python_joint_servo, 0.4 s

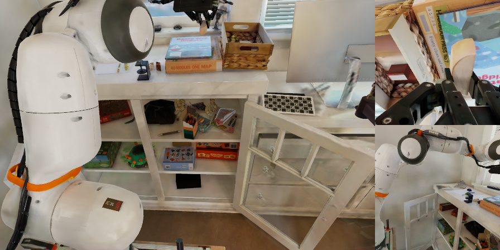R joints -6 25 -11 -71 2 124 -4, 775 -205 574, 43 -16 -89, 23 97 -7, 23. Camera -186 -253 853, 76 12 -64, 10 -99 -7
arm.servo_j([-0.103, 0.439, -0.196, -1.240, 0.039, 2.158, -0.075])
arm.gripper.move(0.023)

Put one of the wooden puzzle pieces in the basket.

arm.servo_j([-0.213, 0.484, -0.174, -1.174, 0.146, 2.249, -0.287])
arm.gripper.move(0.000)
